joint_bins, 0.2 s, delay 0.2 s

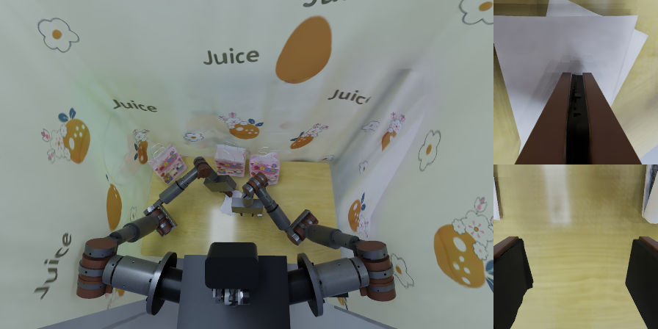R joints -67 109 63 -93 1 126 48, 271 -35 76, -11 0 -99, -5 -100 0, 49. L joints -115 -94 128 -86 -44 93 -48, 385 59 24, -28 -46 -84, -11 -86 50, 0. Camera 1 -24 1309, 40 0 -92, 1 -100 1

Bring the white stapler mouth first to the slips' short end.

127 116 129 115 134 129 120 255 128 128 128 128 128 128 128 0
